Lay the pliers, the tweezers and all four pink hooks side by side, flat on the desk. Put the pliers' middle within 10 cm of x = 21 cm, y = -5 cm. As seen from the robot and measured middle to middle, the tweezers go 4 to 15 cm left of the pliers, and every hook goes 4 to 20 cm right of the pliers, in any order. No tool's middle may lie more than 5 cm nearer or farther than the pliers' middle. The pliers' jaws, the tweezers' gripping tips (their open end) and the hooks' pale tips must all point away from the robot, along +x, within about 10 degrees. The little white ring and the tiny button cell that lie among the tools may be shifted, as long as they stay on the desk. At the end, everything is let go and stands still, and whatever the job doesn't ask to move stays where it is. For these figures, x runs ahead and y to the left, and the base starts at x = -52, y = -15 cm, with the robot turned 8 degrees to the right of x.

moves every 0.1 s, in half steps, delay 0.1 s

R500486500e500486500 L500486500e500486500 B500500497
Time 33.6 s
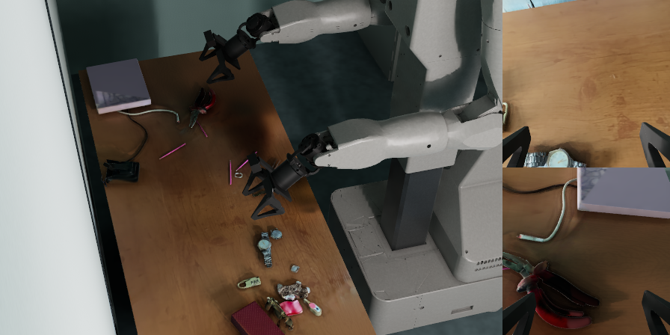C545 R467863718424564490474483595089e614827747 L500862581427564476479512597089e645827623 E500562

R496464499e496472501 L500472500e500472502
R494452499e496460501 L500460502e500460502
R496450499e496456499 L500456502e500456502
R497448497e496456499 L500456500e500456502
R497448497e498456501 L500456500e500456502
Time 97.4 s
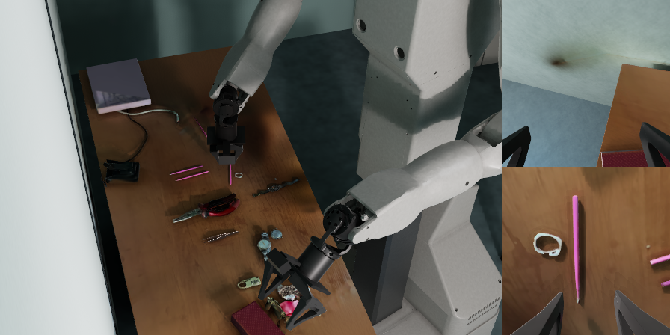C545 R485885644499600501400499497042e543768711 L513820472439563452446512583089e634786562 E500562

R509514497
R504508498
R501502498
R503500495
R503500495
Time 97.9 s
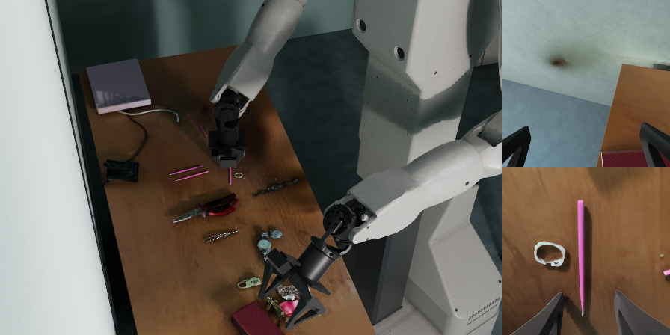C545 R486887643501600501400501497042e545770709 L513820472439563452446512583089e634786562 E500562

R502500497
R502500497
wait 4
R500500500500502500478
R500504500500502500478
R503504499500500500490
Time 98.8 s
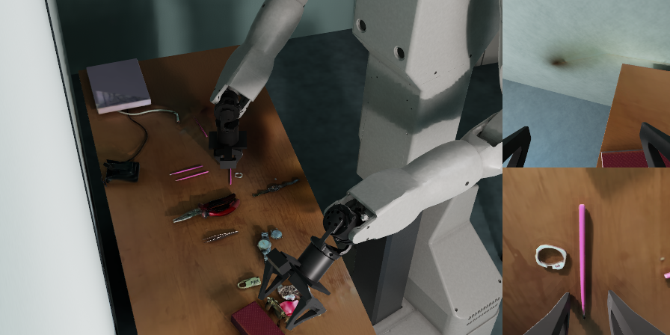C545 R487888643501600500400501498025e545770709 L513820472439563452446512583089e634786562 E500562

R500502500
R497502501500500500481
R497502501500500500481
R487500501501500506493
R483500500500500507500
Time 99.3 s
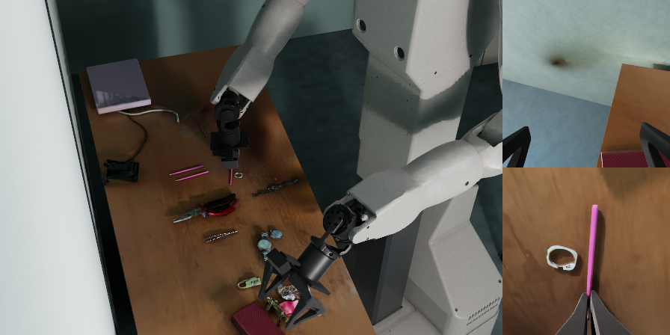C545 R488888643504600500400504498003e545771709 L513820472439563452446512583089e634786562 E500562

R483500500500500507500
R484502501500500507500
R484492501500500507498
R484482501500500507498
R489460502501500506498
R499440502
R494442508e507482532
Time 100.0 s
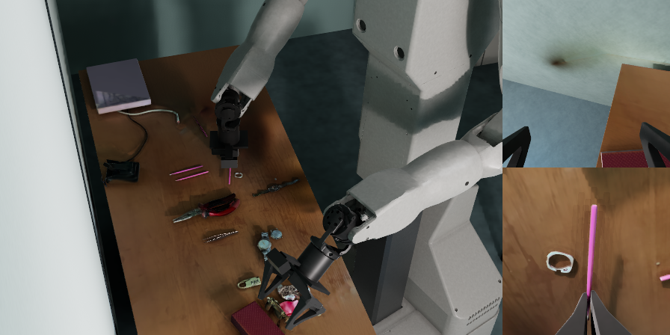C545 R487883640501600499400501498003e545770710 L512820472439563452446512584089e634786562 E500562

R497456515e512486525
R506480512
R514496505
R509502504
R505500503
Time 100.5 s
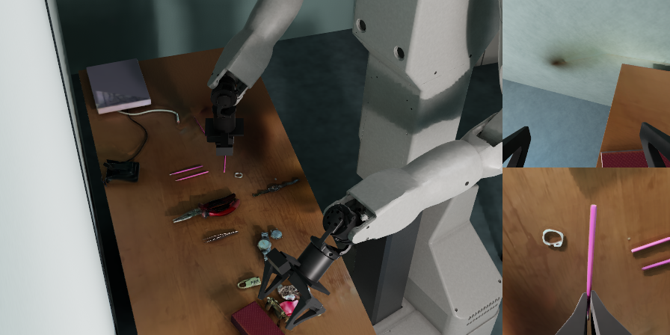C545 R484875642500600500400500498003e545767714 L512820472439563452446512584089e634786562 E500562

R504498505
R504500505
hold
hold
hold
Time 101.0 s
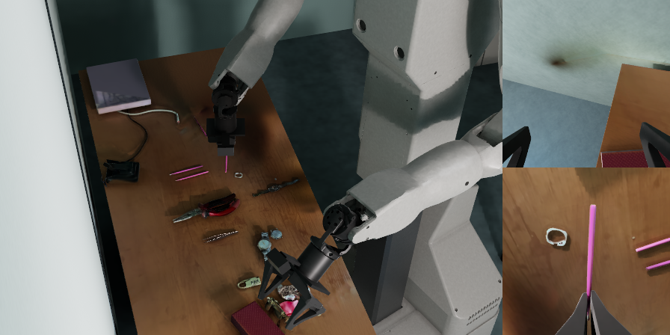C545 R485876642500600500400500498003e544767714 L512820472439563452446512584089e634786562 E500562

hold
R497498498499494502498
R495498494500488500498
R483498479500462500498
R464496468499440502498
R434486459497430505498
R435484475498454506498
R439484472500450507498
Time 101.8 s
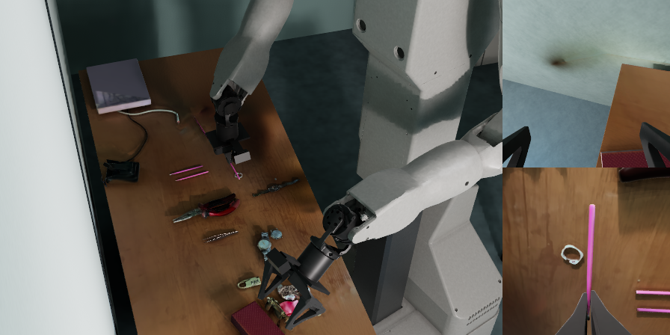C545 R485877636503600500410502457003e534765713 L512820472439563452446512584089e634786562 E500562

R464492478501458503498
R470498472501444498498
R457496460499430502498
R456492465499446504498
R445484460498444503498
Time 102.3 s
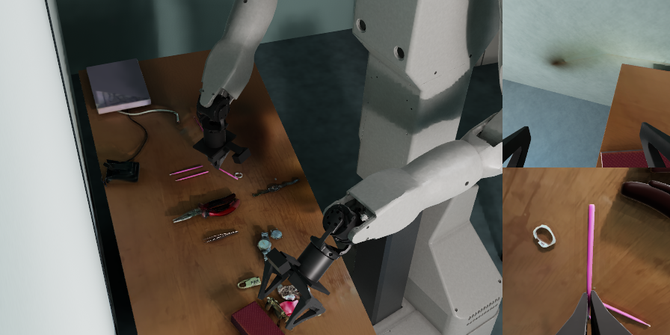C545 R478878630502600501441502419003e522762707 L512820472439563452446512584089e634786562 E500562

R443488456499420502498
R439490448499408502498
R434488440498408503498
R437504444498420503498
R444520447498430503498
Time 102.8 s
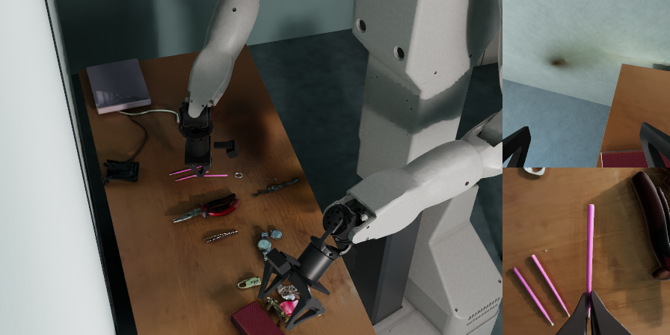C545 R466877621501600501509501400003e510760698 L512820472439563452446512584089e634786562 E500562

R468532461499456502498
R484534474500480500498
R494528488500492500498
R499522497
R501510496
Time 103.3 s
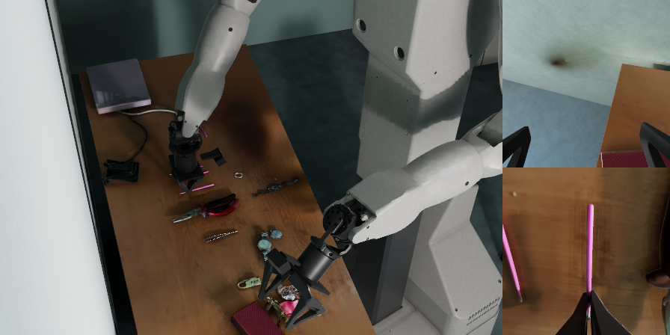C545 R460885615499600500537500407003e505761686 L513820472439563452446512584089e634786562 E500562

R499506497
R501502496
hold
R501498496
hold
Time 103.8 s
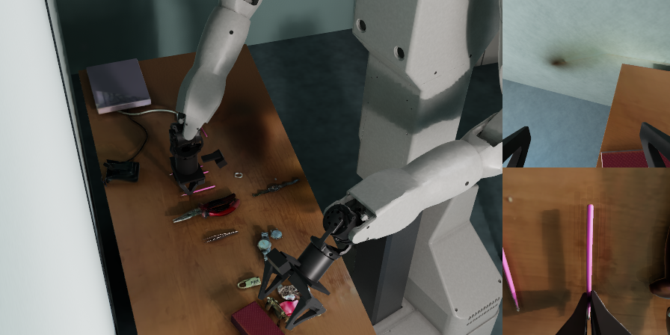C545 R460887615500600500537501407003e506762685 L513820472439563452446512584089e634786562 E500562

R499498497500500500522
R499498497498500499522
R501498498499500497516e489492498
Re489492498
R491494499
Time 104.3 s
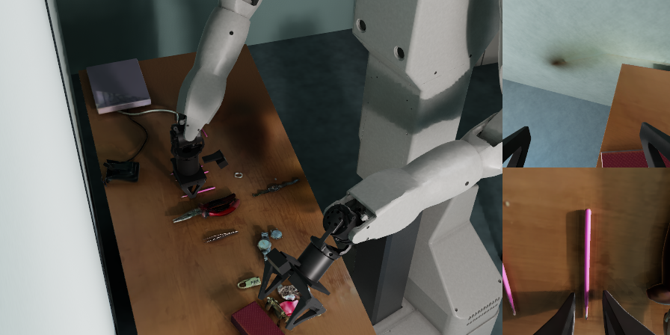C545 R462887615501600501538501408023e505762685 L513820472439563452446512584089e634786562 E500562

R494496498
hold
R502500504
hold
hold
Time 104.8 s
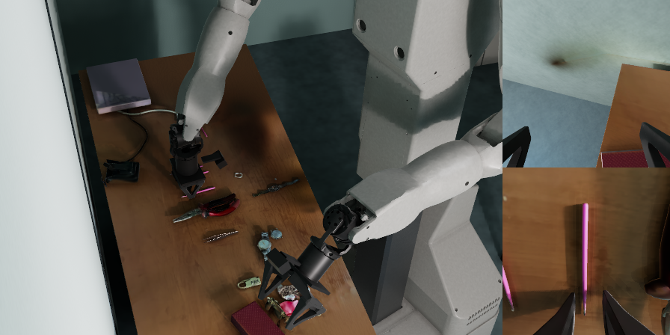C545 R461887614500600500538500407023e505762684 L513820472439563452446512584089e634786562 E500562

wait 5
R497488505
R493478510
R491448516501502503500
R495426518502504501500
R499414540500522500500
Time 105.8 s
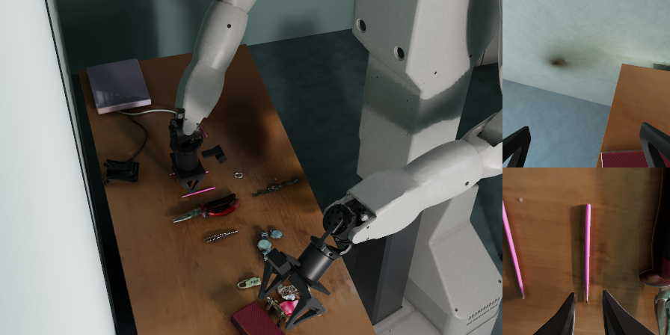C545 R461880615501600501537500407023e504759690 L513820472439563452446512584089e634786562 E500562

R500418570500538500500
R512450613502554501520
R515480640504566501520
R525504649505572496511
R529510644505572496500
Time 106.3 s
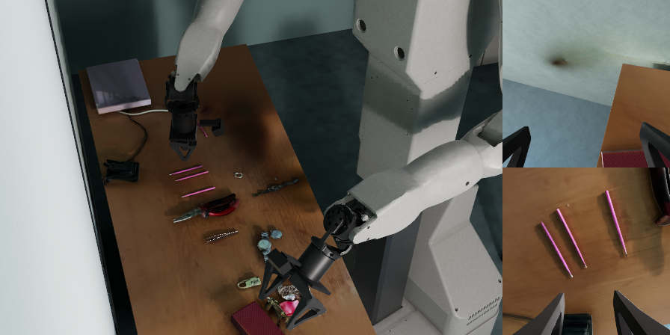C545 R458864628499600497499497400041e505749708 L513820472439563452446512583089e634786562 E500562

R525506639504572498500
R522504630503570499500
R513502590503542499500
R516504589504542498500
R508500555500532500500
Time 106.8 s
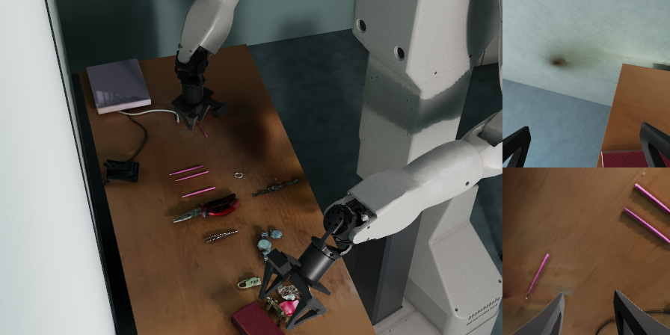C545 R463865660500600501442501418041e512740726 L513820472439563452446512583089e634786562 E500562

R512502574503540499500
R512502564503530499500
R516510579504536498500
R511514586501546498500
R508532569503536499500
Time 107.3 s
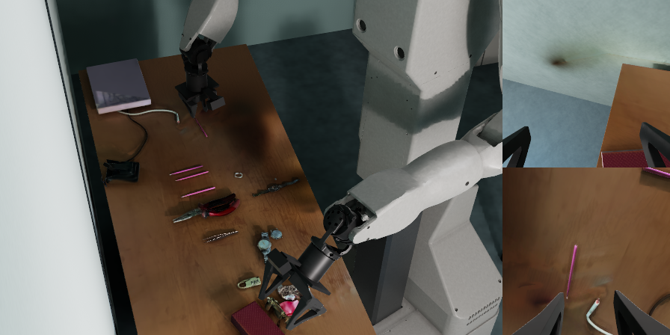C545 R465866674500600498416499445041e516736732 L513820472439563452446512583089e634786562 E500562

R514552554506518499500
R511542520503508499500
R513530492
R506512492
R496502499
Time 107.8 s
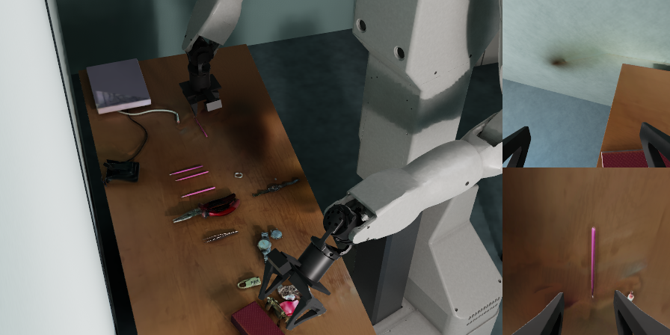C545 R467874683501600500409501458041e520739733 L513820472439563452446512583089e634786562 E500562

hold
R496498499
R496498499
hold
hold
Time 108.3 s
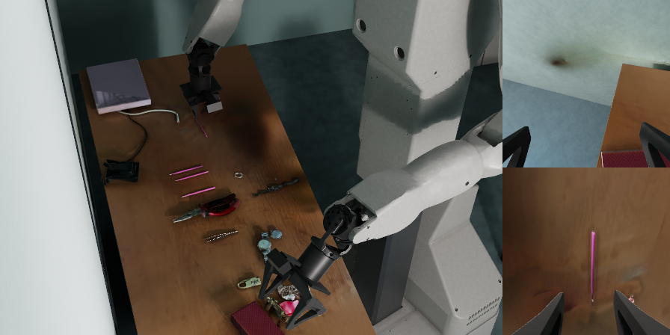C545 R467874682501600500409501458041e520739732 L513820472439563452446512583089e634786562 E500562

hold
R499512502
R498526503
R489538505
R496546499
R498544496
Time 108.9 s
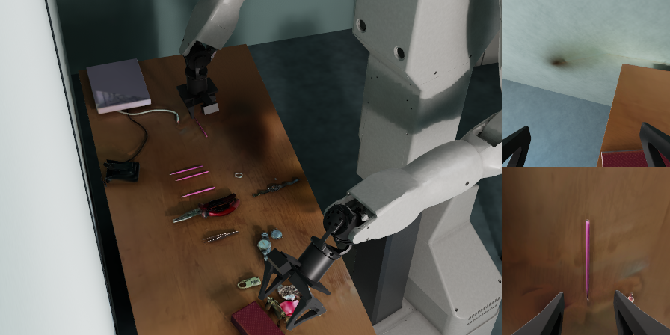C545 R464879685500600501409501458041e520743729 L513820472439563452446512583089e634786562 E500562

R496536495
R496524495
R499518494
R501512496
R502510497
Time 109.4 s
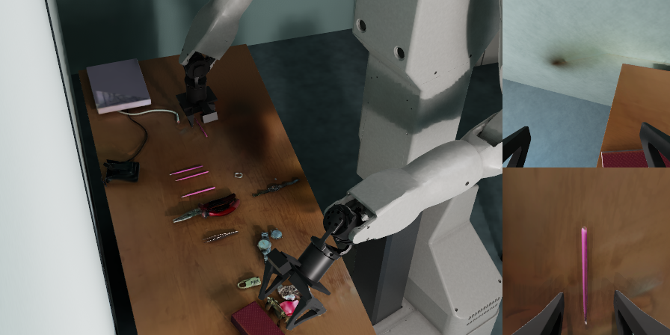C545 R463886685500600501409501458041e521749725 L513820472439563452446512583089e634786562 E500562

R503504495
R503502495
R502500497
R502500497
R502500497
R502500497
R502500497
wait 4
R500502500500500500474
R500504500500500500474
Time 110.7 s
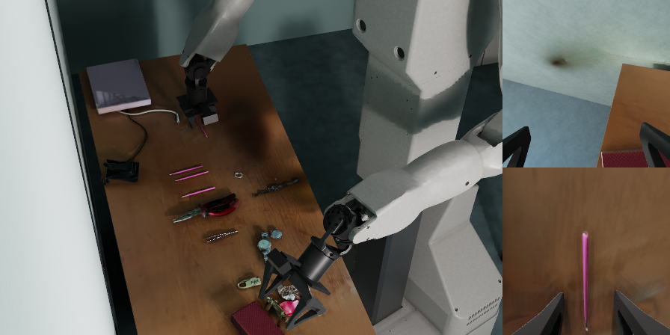C545 R464887685500600501409501458041e521750724 L513820472439563452446512583089e634786562 E500562

R500504500500500500485
hold
R499500502500500500487
R499500502500500500487
R493500500
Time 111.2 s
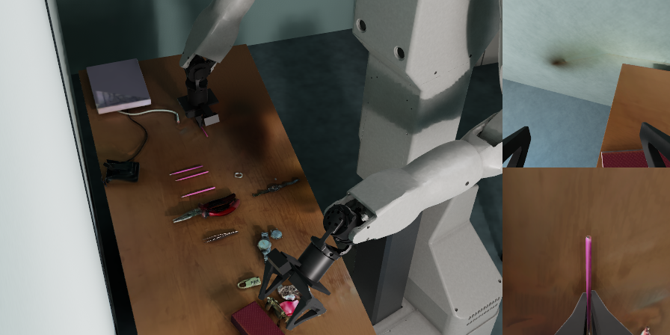C545 R465888685502600501409502458003e522750723 L513820472439563452446512583089e634786562 E500562

R493500500
R493500500
R493498500
R493490500
R493482500
R496458502
R499440509
R499442519
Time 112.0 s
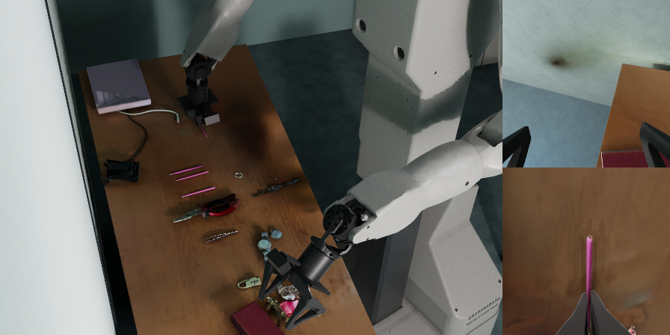C545 R465884681500600499410500456003e521748725 L513820472439563452446512583089e634786562 E500562

R496452519
R501474513
R504490508
R505498506
R505500506
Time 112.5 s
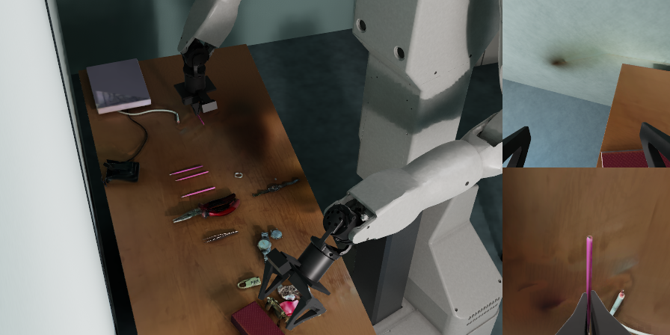C545 R463875684499600500410499456003e519741731 L513820472439563452446512583089e634786562 E500562

R505500506
R505500506
R504500505
hold
hold
